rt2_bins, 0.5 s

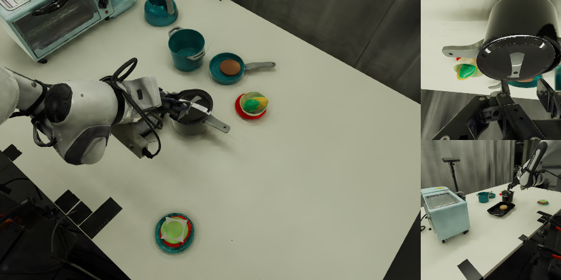R 591 -373 140, 66 -28 -70, 27 95 -12, 38. Camera 207 -657 845, 40 21 -89, 44 -90 -1

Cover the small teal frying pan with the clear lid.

0 137 123 121 127 128 130 146
